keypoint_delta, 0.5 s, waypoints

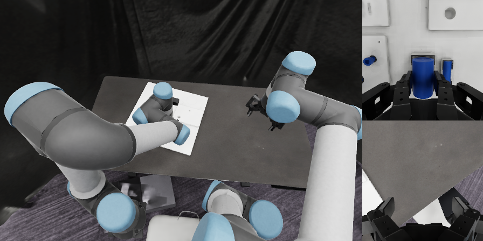R 319 657 404, -1 100 -2, 72 -1 -69, 85. L -55 910 522, 0 100 0, 95 0 -31, 31. Camera 963, 2 85 52, 100 -3 0

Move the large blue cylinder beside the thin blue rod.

R500500500 L500505500470500510529500491
